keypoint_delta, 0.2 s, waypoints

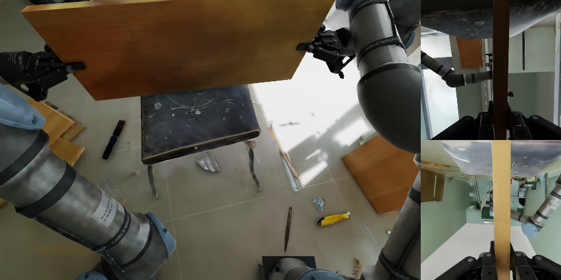R 257 409 508, -99 -5 -14, 13 5 -99, 19. L -328 401 421, 99 0 14, -14 -5 99, 19. Camera 1027, 1 89 45, 100 -1 0

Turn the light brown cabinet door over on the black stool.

R496503515503508478499494516 L498500501502508485497494523
